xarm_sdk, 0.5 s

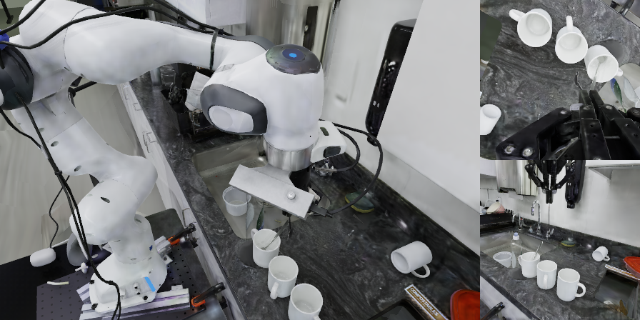R 311 -257 479, 17 9 -98, -48 87 0, 1. Camera 17 -608 949, 36 71 -61, 89 -45 1
arm.set_servo_cartesian([310.5, -256.9, 478.6, -179.8, 11.1, -151.0])
arm.set_gripper_position(12)

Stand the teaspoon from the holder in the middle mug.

arm.set_servo_cartesian([301.0, -261.3, 482.1, -180.1, 12.8, -150.8])
arm.set_gripper_position(0)
